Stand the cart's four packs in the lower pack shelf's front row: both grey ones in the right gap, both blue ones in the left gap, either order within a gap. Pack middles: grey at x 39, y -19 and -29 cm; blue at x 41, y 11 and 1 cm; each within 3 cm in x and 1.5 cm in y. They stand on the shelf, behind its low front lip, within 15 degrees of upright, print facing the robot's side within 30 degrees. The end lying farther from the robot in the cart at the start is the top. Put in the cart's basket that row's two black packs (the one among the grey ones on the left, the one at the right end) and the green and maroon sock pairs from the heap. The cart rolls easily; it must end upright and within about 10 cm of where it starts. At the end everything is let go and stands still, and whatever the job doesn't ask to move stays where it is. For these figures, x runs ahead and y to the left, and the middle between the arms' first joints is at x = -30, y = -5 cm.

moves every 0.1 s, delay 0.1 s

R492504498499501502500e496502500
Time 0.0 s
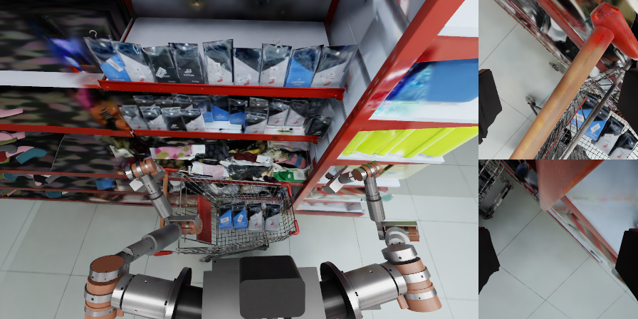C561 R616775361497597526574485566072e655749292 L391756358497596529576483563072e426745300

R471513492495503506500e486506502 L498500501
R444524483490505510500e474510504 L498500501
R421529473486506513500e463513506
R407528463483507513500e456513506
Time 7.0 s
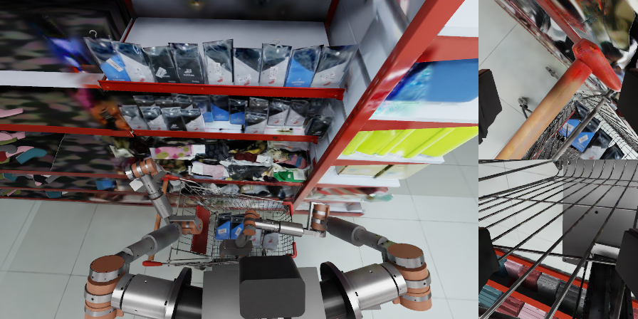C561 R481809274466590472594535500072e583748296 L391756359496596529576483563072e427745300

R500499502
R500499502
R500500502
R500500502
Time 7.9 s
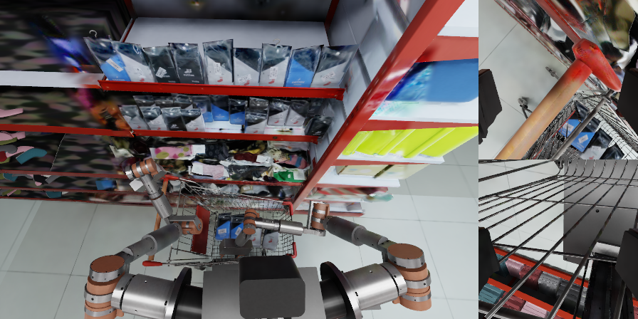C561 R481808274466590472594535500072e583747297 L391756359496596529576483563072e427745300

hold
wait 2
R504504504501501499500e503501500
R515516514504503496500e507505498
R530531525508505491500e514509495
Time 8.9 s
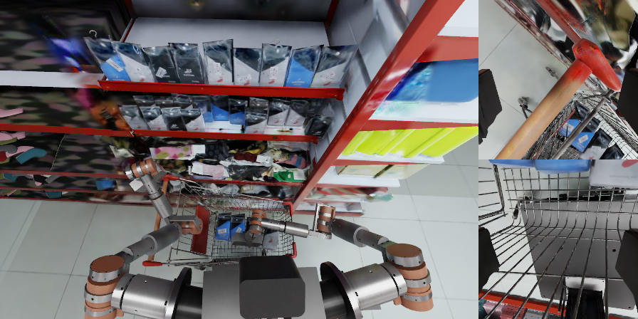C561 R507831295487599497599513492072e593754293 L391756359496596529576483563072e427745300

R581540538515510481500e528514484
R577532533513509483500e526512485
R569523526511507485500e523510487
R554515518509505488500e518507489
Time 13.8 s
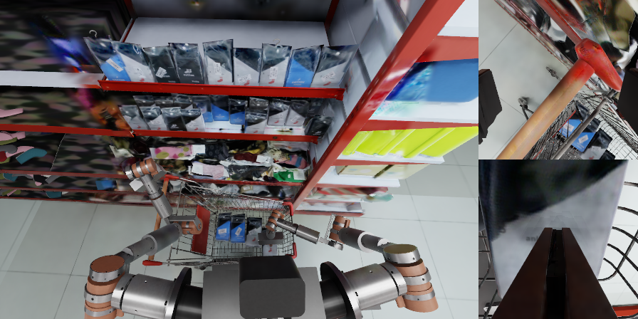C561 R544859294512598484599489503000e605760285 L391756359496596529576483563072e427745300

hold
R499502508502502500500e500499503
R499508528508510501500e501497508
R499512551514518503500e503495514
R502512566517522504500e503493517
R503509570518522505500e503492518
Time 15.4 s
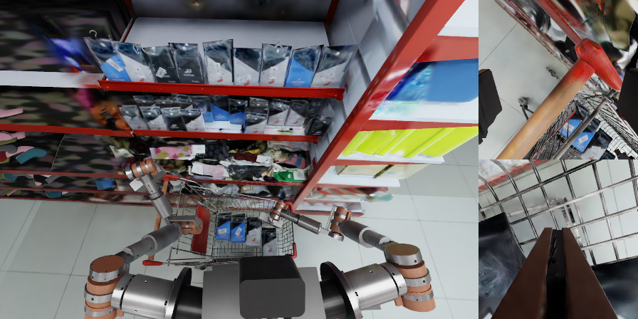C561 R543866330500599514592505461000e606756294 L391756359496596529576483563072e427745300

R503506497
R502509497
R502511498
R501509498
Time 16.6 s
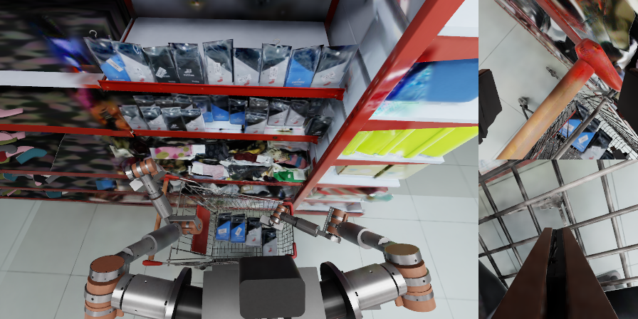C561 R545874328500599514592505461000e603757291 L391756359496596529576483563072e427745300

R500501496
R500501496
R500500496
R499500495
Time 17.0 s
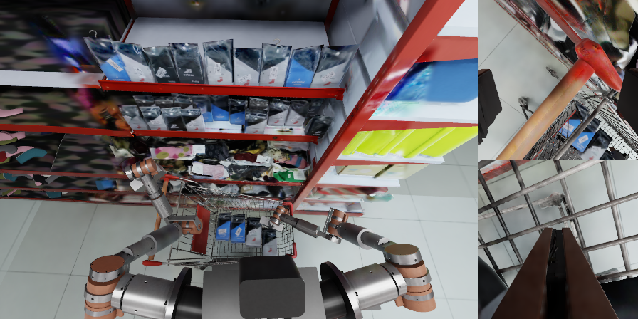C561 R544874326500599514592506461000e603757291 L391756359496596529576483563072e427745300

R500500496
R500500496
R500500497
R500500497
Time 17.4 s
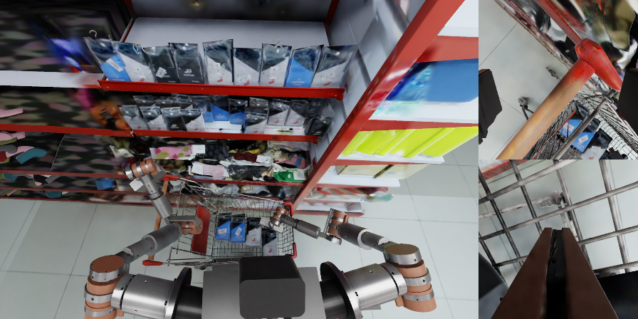C561 R544874325500599515592506462000e604758290 L391756359496596529576483563072e427745300

R500501497
R500501497
R500500497
R500500496
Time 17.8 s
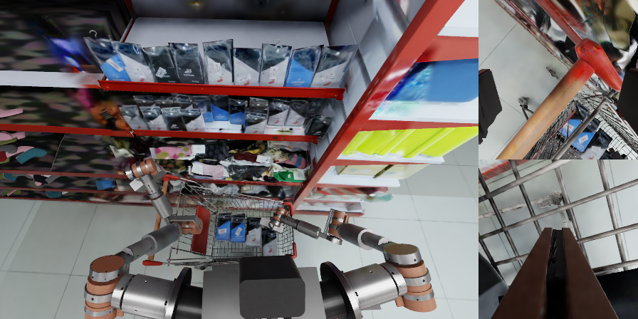C561 R544874325500599515592506461000e604758290 L391756359496596529576483563072e427745300

R500501496
R500501496
R500500496
R500500496
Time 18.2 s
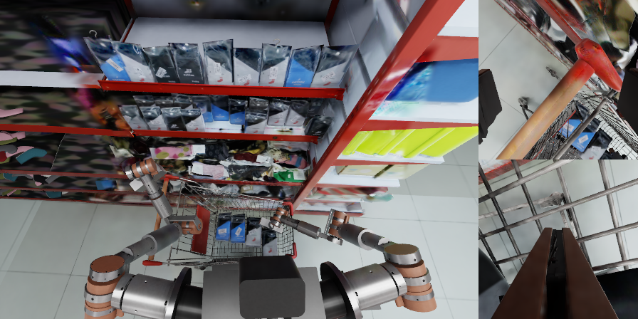C561 R544874325500599516592506462000e604758289 L391756359496596529576483563072e427745300

R500501495
R500501495
R500501496
R500501496
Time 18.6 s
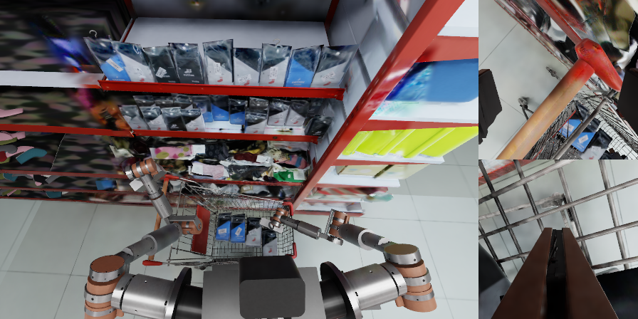C561 R544873325500599517592507462000e605758289 L391756359496596529576483563072e427745300

R500501496
R501501497
R500501497
R500501496
R500501496
R500501497
R501502497
R500501496
R500501496
R500501496
R500501496
R500501497
R500496498497499500500
R499491498495499500500
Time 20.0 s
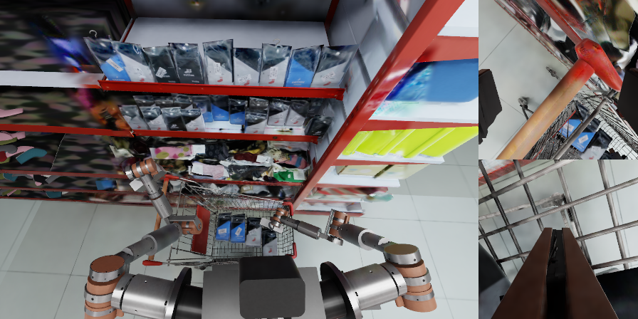C561 R544873325500599515592506462000e605758290 L391756359496596529576483563072e427745300

R498489498493500501500
R498488497491500501500
R498488497490501500514
R497488498490501500507
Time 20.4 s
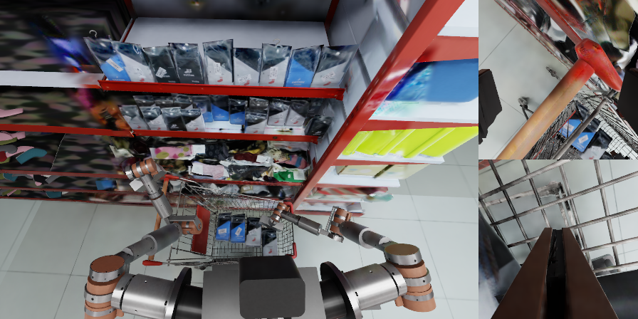C561 R543868324499600505592502462004e605756293 L391756359496596529576483563072e427745300

R495488499490500501505
R494488498491500501505
R492487499491500501514
R492488499491500500511
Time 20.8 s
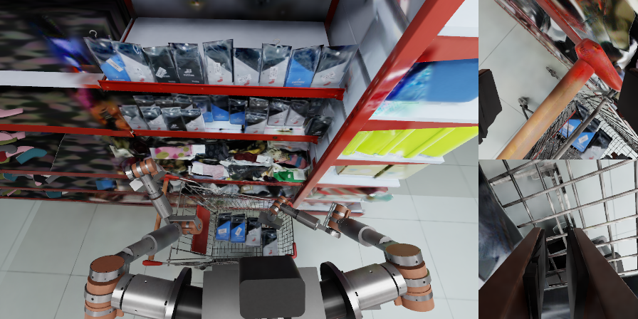C561 R541862324499599489593497462019e601753298 L391756359496596529576483563072e427745300

R492488499492501500516
R491488499492501501513
R491489499492500501515
R491489498491501500512
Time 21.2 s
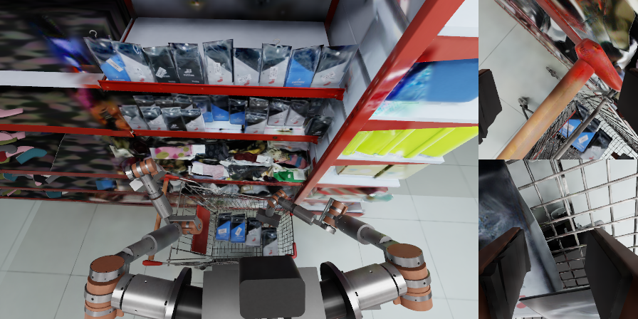C561 R538858324499597478593493463041e595750301 L391756359496596529576483563072e427745300

R491489497492501500516
R491489496494501500513
R492490495495500500515
R492491493495500500511
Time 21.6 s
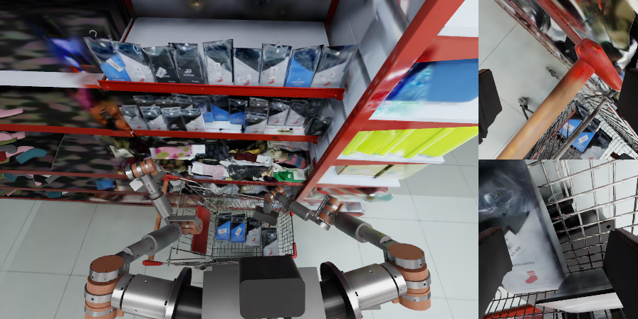C561 R535854322499595469593489464061e590746304 L391756359496596529576483563072e427745300

R493491491496499501508
R494491492497497502505
R497495495
R499499498
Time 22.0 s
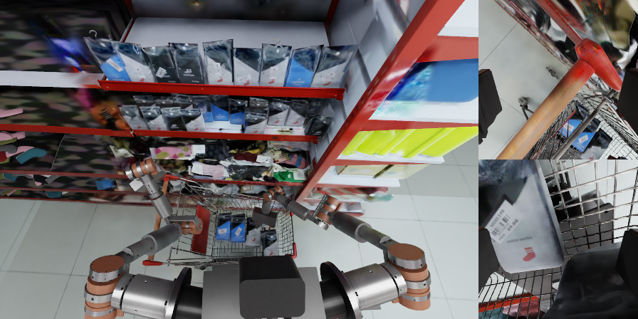C561 R533850317499593462594487467072e588745304 L391756359496596529576483563072e427745300

hold
hold
R499497495498496501500
R497493491497493503500
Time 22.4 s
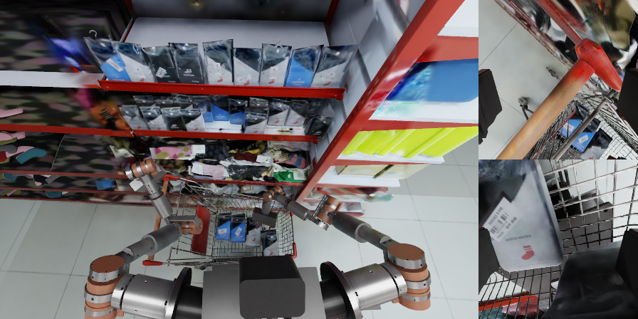C561 R533850317500592462594487468072e588745304 L391756359496596529576483563072e427745300

R497495494498495502500
R497496493499492504500
R496494490498487506500
R497496494499492504500
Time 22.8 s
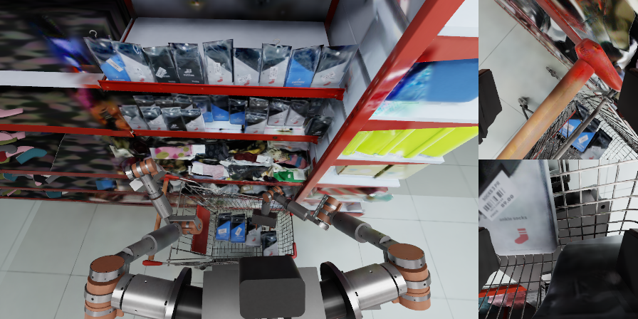C561 R532847313500591458598493483072e588746304 L391756359496596529576483563072e427745300

R498497496499494503500
R497497494499492504500
R498497494499491504500
R498497494499491504500
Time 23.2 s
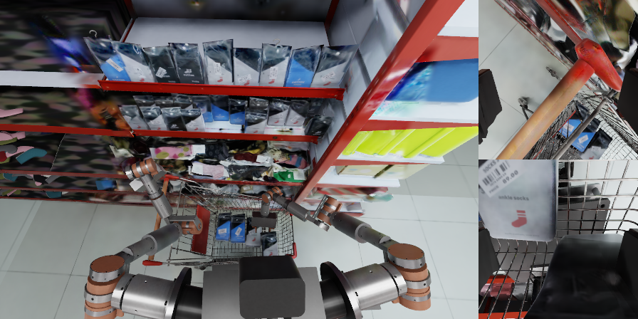C561 R531846311500590457600498494072e589746303 L391756359496596529576483563072e427745300

R498496493499488506500
R497495491498485508500
R498495490498484509500
R498495491498484509500
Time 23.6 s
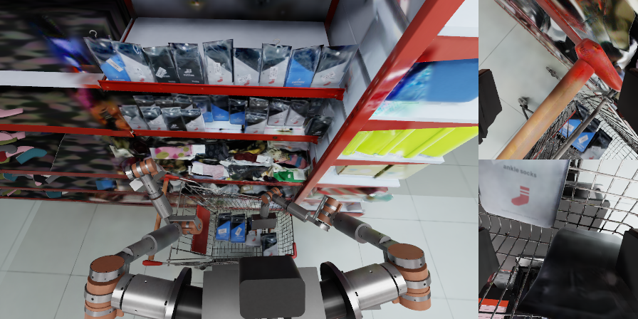C561 R530844307499589454598509515072e590747303 L391756359496596529576483563072e427745300

R500496491498484508500
R500496491498484508500
R500495492499484509500
R500495492499484509500
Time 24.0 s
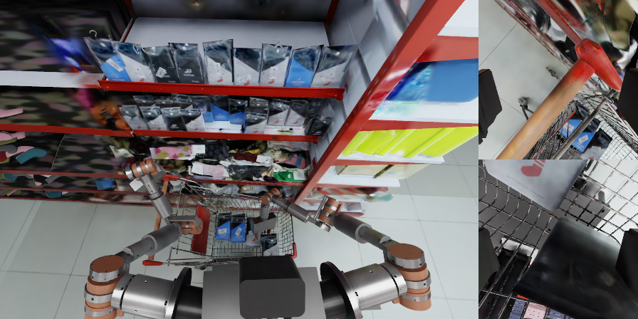C561 R530842303499587451590522538072e591748303 L391756359496596529576483563072e427745300

R502496492498484509500
R502496492498484509500
R502496493499484510500
R503496493499485510500
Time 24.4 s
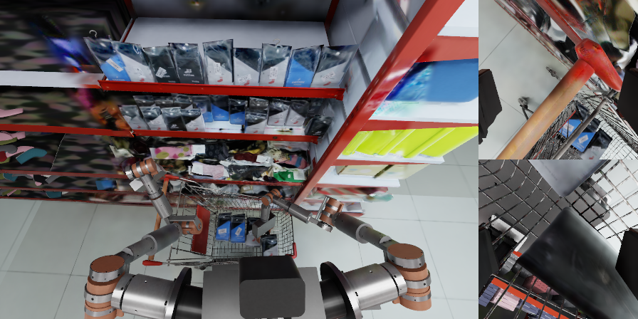C561 R530840300499586449573535558072e593748302 L391756359496596529576483563072e427745300

R504497493498485509500
R504497493498484510500
R503496494499485510500
R504497495499486509500
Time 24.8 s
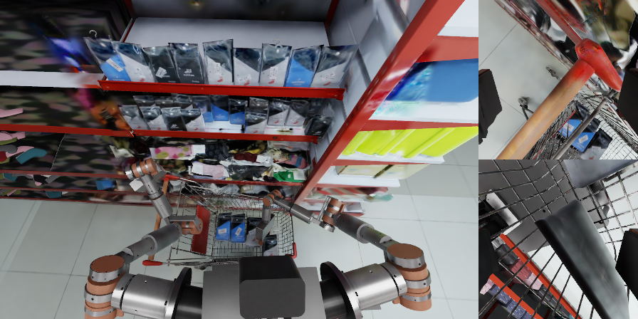C561 R532839298499584446555545570072e596749302 L391756359496596529576483563072e427745300

R505498496499485509500
R506499498499485510500
R504500499500492506500
R504501500500493505485
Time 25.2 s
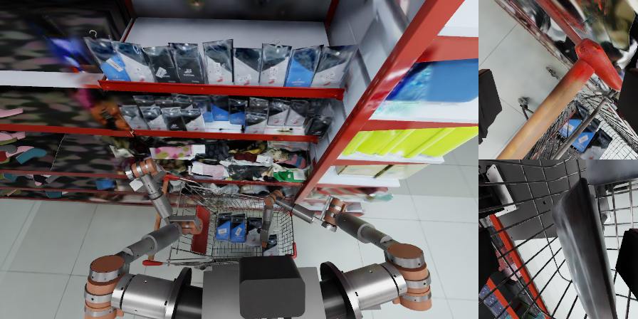C561 R534838296499583445532553579072e598749303 L391756359496596529576483563072e427745300

R504501501499489507485
R504501501499490507494
R503501502500492505484
R502501502500493505485
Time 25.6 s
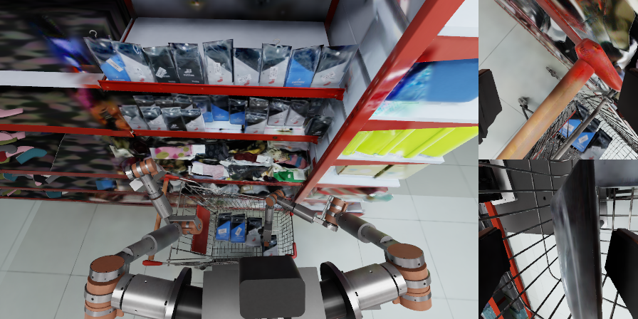C561 R536839296500583444515556582050e599749303 L391756359496596529576483563072e427745300

R502501502500494505494
R502502502499495504500
R501502503499496502485
R501501503500498501486
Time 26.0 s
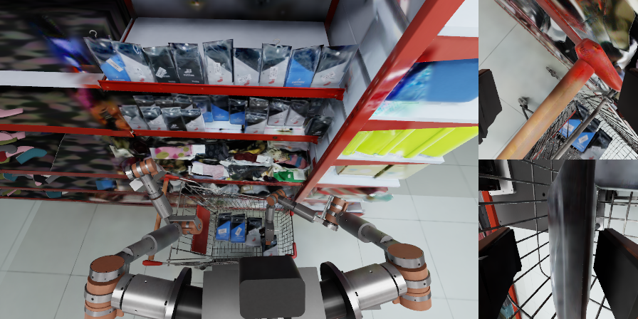C561 R537840297500582443505557582036e599749304 L391756359496596529576483563072e427745300

R500501502500498501494
R500501502500498501500
R500501502500498501500
R500501501
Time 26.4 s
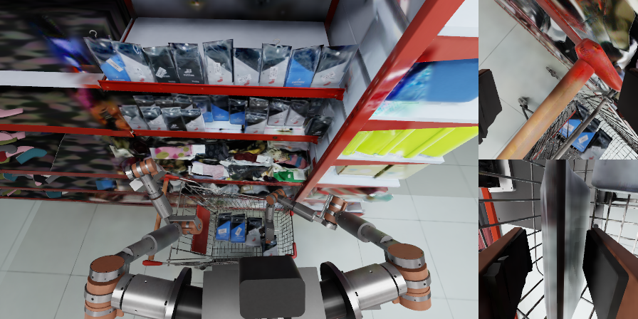C561 R537840298500582442502558582032e598748304 L391756359496596529576483563072e427745300

R500501502500500501487
R500501502500500501487
R500501502500500500495
R500501502
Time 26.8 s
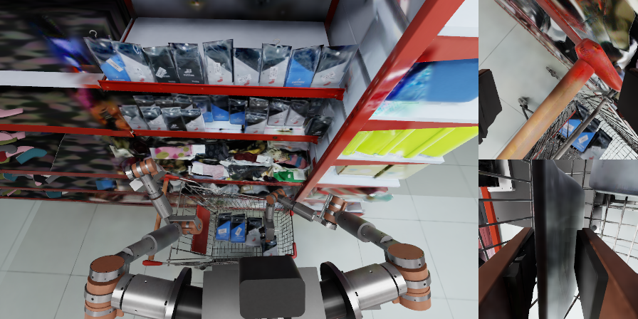C561 R537840299499582442502558582021e597748305 L391756359496596529576483563072e427745300

R500502502
R500502502
R499500501500500500480
R500500500500500500480
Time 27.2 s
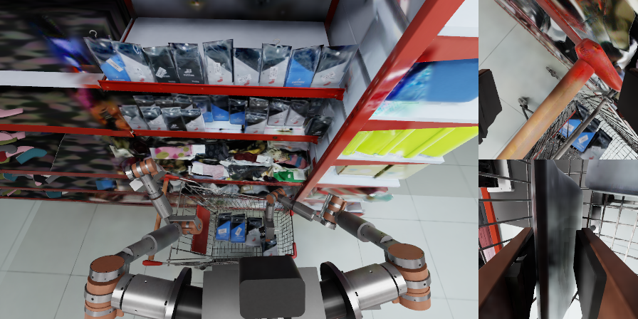C561 R537841299499582442502558582016e597747305 L391756359496596529576483563072e427745300

R500500500500500500485
R500500500500500500486
R500500500500499500486
hold
hold
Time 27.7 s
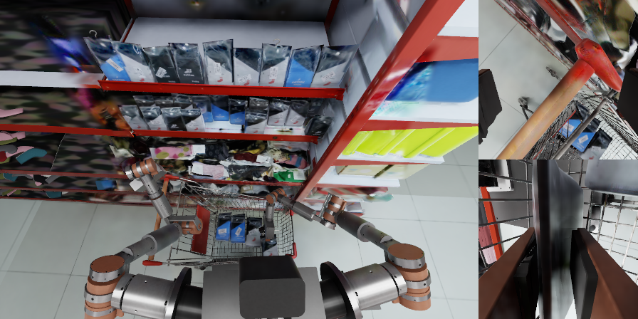C561 R537841300499582442501558582016e596747306 L391756359496596529576483563072e427745300

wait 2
R497493507501500500490e500497503
R490474526504499500490e498488514
R483449548508498500490e495476527
R479424565512497499490e493463537
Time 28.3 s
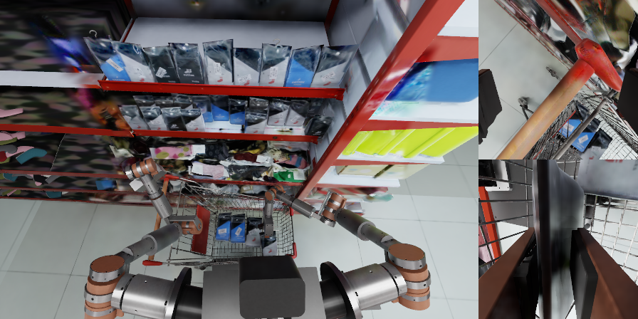C561 R533830309501585447500553585016e595741311 L391756359496596529576483563072e427745300

R480405572516496498490e491451543
R482391571519496497490e491442544
R488384562520496496490e490436540
R494384551521497495490e491433534
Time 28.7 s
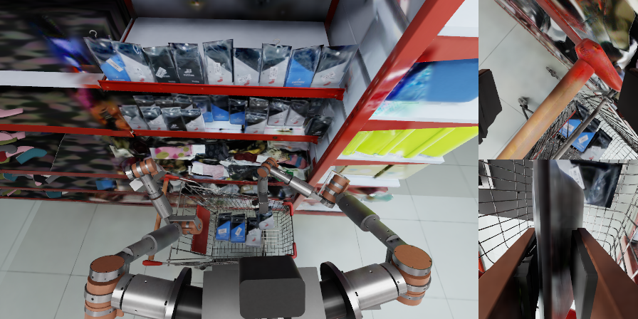C561 R526786336507595469497531595016e591720327 L391756359496596529576483563072e427745300

R499392539521498494490e493435527
R504407528519498495490e494443519
R505429517515499496490e497456512
R503457509510500498490e498473506
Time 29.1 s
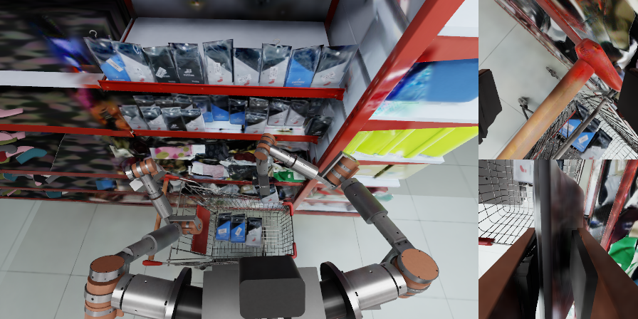C561 R527748349515599496497505600016e588699336 L391756359496596529576483563072e427745300

R501484504504500499490e499489502
R500497501
hold
hold
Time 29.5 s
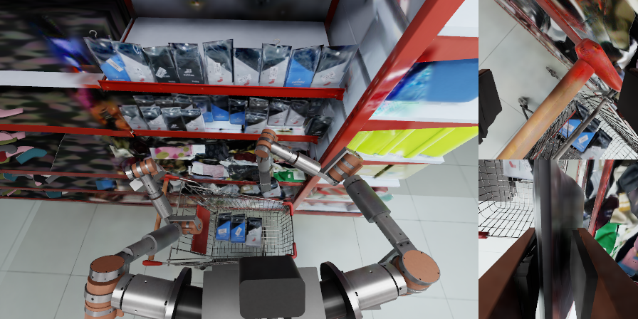C561 R527744350515599499497501600016e589693337 L391756359496596529576483563072e427745300

hold
R501489511504500502490e505492503
R505459537513500507490e519470510
R511420563523500512490e535444514
R518388574531500515490e547426511
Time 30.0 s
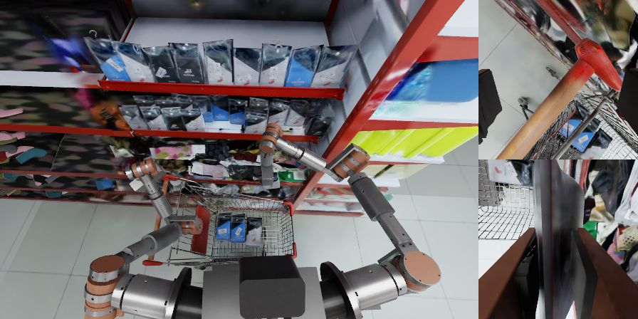C561 R528727364505599517497484599016e596682339 L391756359496596529576483563072e427745300

R522373564532500515490e550423503
R523384544528500512490e544434496
R517422523519499507490e530458494
R508467508507500503490e513483497
